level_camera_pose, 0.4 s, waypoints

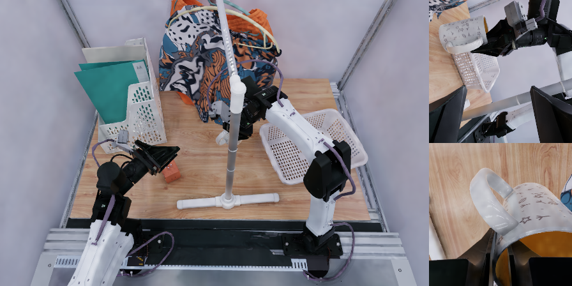R 69 780 495, -50 86 7, 9 -2 100, 10. L -132 688 384, 64 -4 76, 24 -94 -25, 72. Camera 956, 0 86 52, 100 1 0
R517695374450586507509498600010 L467672346564496576524406475072

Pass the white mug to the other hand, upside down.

R513686371424563516508484598000 L471667350575502566509401493065
